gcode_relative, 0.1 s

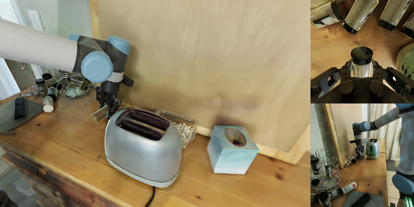R 444 -146 92, -21 19 -96, -23 -96 -15, 40. Camera 35 -561 526, 75 34 -57, 44 -90 5

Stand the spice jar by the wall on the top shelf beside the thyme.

G91 G1 X0.0 Y0.0 Z0.0 A0.0 B0.0 C0.0 S0.1
